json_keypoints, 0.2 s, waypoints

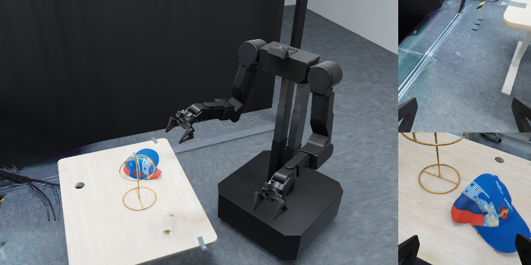R 608 -286 194, 84 -12 -52, -5 -99 14, 99. L 603 275 61, 83 10 -54, 2 -99 -15, 99. Base. Camera 1669 906 1302, -59 -57 -56, -69 72 0
{"right": {"points": [506.5, -271.3, 256.6, 610.8, -227.0, 185.0, 604.4, -344.9, 202.3]}, "left": {"points": [503.2, 263.0, 126.0, 604.5, 215.8, 52.0, 602.1, 333.9, 69.7]}, "base": [0.0, 0.0, 0.000]}

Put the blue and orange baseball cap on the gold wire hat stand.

{"right": {"points": [506.5, -271.3, 256.5, 610.8, -227.1, 184.9, 604.4, -345.0, 202.3]}, "left": {"points": [503.2, 262.9, 126.0, 604.6, 215.8, 52.0, 602.1, 333.8, 69.7]}, "base": [9.5, -3.4, 0.020]}
